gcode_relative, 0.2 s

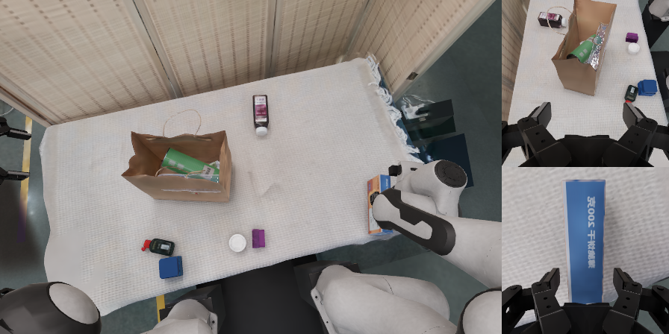R 226 -461 88, -3 -1 -100, -33 -94 2, 64. L 463 444 441, 0 -57 -82, -100 0 0, 85. Camera 153 12 1008, 30 -7 -95, -21 -98 0

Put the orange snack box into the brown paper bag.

T1 G91 G1 X0.5 Y-0.3 Z1.0 A0.1 B-0.3 C-0.1 S33.8
